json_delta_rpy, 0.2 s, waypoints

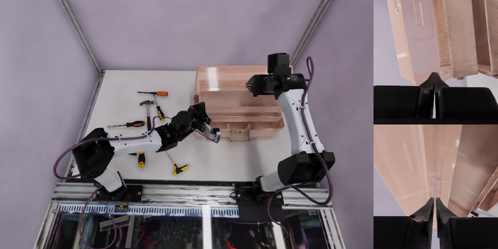R 377 -243 308, 66 2 -75, -75 -2 -66, 4. L 317 -56 249, 72 -67 -18, -12 13 -98, 0. Camera -205 -8 944, 52 2 -85, 3 -100 -1

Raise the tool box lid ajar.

{"right": {"grip": 0.00}, "left": {"position": {"x": 0.2, "y": 2.2, "z": 15.3}, "rotation": {"roll": -2.7, "pitch": -1.8, "yaw": 1.2}}}
